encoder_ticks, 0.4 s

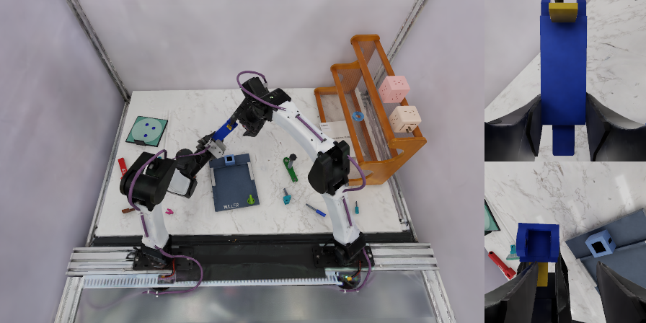R joints 35 130 131 -59 1 68, 430 40 171, 44 31 -84, -42 -76 -50, 56. L joints -18 110 31 82 19 33, 424 125 117, 80 -60 4, -49 -68 -54, 38. Camera -167 28 953, 50 0 -87, -1 -100 -1
2446,3523,3534,1375,2063,2817,56,1838,3300,2403,2979,2266,2419,38

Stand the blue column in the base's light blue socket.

2458,3590,3624,1349,2006,2882,56,1838,3301,2403,2980,2262,2419,0
